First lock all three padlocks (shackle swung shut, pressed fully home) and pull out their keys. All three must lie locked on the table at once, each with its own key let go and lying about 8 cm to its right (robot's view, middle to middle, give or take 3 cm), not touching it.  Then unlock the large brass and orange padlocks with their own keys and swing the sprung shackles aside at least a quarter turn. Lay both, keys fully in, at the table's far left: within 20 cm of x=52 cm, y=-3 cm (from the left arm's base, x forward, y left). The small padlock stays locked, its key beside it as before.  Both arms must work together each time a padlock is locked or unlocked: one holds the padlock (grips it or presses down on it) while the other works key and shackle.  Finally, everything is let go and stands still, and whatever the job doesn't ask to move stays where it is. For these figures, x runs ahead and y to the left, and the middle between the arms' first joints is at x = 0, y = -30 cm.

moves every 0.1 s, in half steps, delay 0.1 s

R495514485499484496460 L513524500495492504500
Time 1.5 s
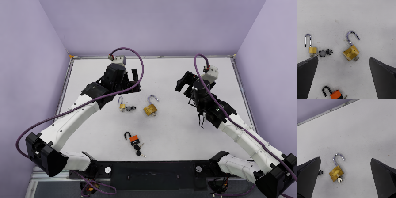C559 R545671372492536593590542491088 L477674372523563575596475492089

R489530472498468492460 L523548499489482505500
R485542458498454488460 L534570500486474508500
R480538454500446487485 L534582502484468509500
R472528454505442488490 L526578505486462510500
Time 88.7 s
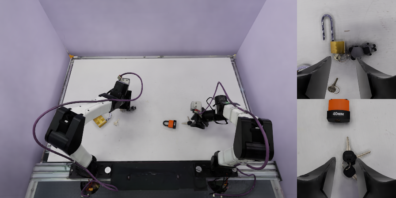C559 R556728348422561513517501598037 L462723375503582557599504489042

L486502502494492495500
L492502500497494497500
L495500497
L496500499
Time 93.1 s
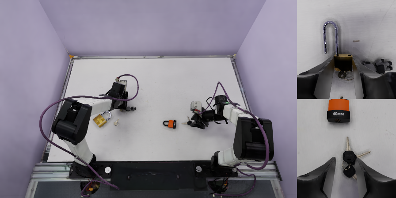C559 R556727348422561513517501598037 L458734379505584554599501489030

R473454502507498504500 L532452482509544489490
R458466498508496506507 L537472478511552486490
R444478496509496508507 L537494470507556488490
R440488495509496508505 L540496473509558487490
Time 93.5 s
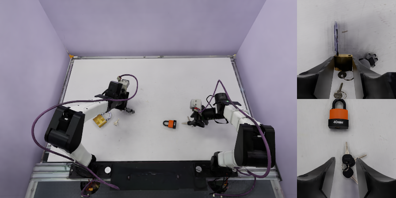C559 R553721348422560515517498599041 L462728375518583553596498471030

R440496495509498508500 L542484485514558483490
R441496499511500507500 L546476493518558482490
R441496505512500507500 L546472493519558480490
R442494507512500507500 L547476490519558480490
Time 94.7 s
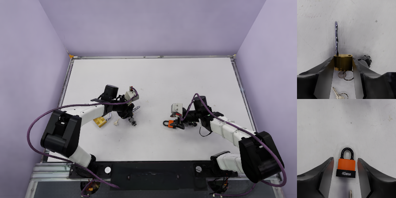C559 R526717346414548514509486599043 L476725363564572527546492412030

R448502520518508503500 L543482470508562479490
R448502520518508505500 L546482472506562479490
R448500520518508505500 L545486468504562480490
R452496521518508505500 L543486464504558480490
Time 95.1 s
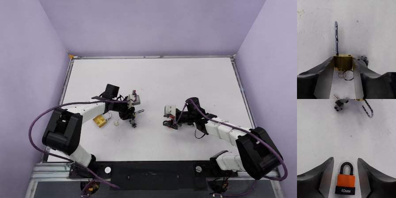C559 R517716345412546515507481598043 L481723359573567512521495402030

R456494521518508505500 L540488465502554480490
R465494521516510506500 L535488464501546481490
R477494521514510504500 L529490472497534484490
R480494523513510502500 L526490475495530485490
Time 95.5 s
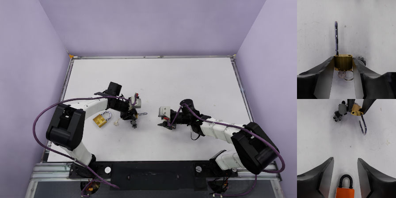C559 R510716345411543516507477597043 L485722356577564498499498400030

R483496520513508502500 L525492478496526487490
R480498516513506502500 L525492480496526487490
R478494517513506502500 L525492478494526487490
R476492518513506502500 L525492478493524485490
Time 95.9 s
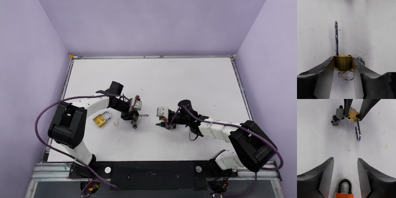C559 R508716346411542517507475597043 L486722355577563491489500401030

R479490519513508502500 L525492480493522485490
R484490522511508503500 L521492481492516486490
R488486522512508505500 L518492484490512488490
R490486524512508505500 L517492489490508488490
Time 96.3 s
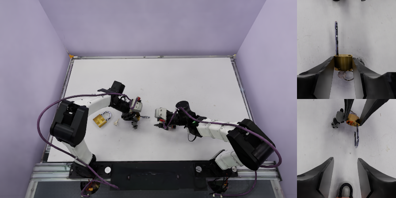C559 R506717345411542517507474596043 L488721353577562486481501402030

R492486521511508503500 L516494491490506488490
R492488521511508503500 L516494491490506488490
R493490519509508502500 L516494491490504488490
R493490517509506502500 L514494492491504490490
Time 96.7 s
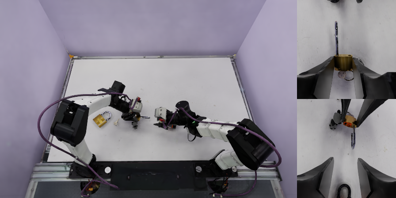C559 R506716346411541519508473596043 L488721353578561484479501402030

R495492512507504502500 L510494493494502493490
R497494509 L507494496
R497494505 L504496499
hold
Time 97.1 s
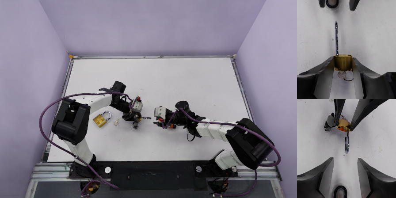C559 R505715348411539523511469595043 L490721352579558481478498403030

hold
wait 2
R498500499489502503500
R493500498476506505500
R491502498467510508500
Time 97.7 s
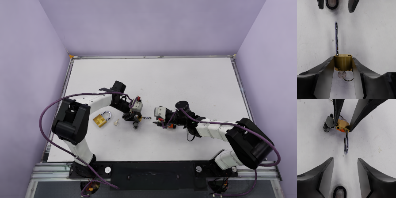C559 R505715348411539523512470595043 L490720352580557481477498403030

R491502497461512510500
R490508501465512508500
R486508508469510509500
R481506514483506505500
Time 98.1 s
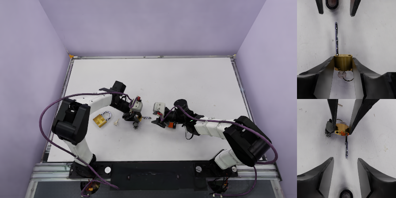C559 R503715349411539523518485597043 L490720352580557481477498403030

R480502516493504504500
R481498514501500504500
R483502507
R484508501502498499500
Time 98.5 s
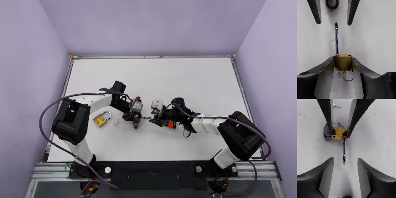C559 R500716351411539522520490597043 L490720352580557481477498403030

R485510498
R485508500499498498500
R490504503
R497502503
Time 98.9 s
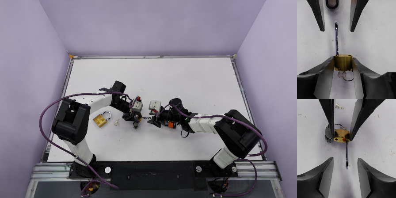C559 R498718350411540521519490598043 L490720352580557481478498403030

hold
hold
hold
R500502500500500500460
R500502500500500500460
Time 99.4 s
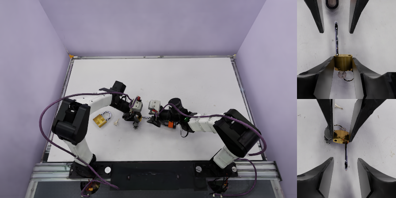C559 R498718351411540521518490598038 L490720352580557481478498403030

R500502500500500500468
hold
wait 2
R500502500467514508496
R500502500432528516496
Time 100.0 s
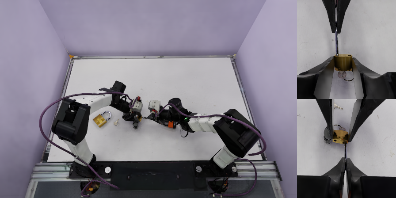C559 R497718351411540521519490598004 L490721351579558481478498403030

R500500500402540523496
R501498498385546528496
R501498496377550528496
R500496494373550530496
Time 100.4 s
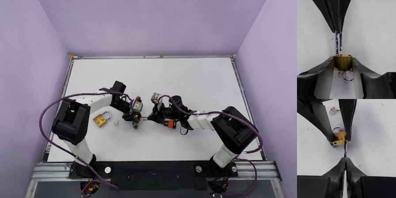C559 R497719351410539521534530589004 L490721352579559481478498403030

R500496494371552530496 L502496501
R501494496372552532496 L502496501
R498494494372552532496 L502496501
R498494494372552532496 L504496499
